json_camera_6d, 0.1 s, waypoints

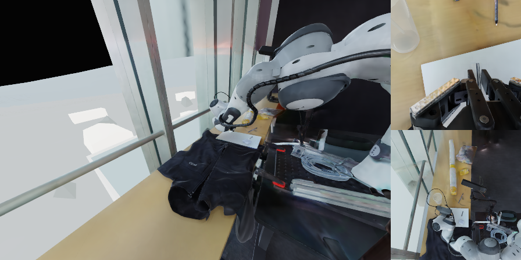R 307 -3 923, 57 48 67, 62 28 -73, 15. Camera 467, -8 -91 -42
{"arm": {"position": [0.307, -0.003, 0.923], "rotation": [0.538, -0.830, 0.144, 0.624, 0.278, -0.730], "gripper": 0.015}}

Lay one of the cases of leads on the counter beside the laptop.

{"arm": {"position": [0.325, -0.010, 0.937], "rotation": [0.543, -0.828, 0.138, 0.614, 0.279, -0.738], "gripper": 0.000}}
